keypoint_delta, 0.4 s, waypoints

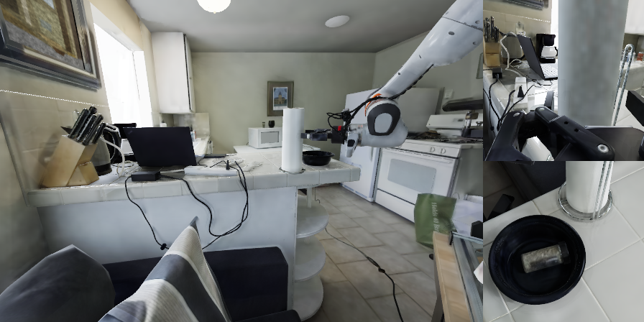R 269 75 830, -87 -2 50, 50 -7 87, 87. Camera 251, -1 22 98, 100 4 0

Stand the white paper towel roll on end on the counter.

R472501517500500501501500501
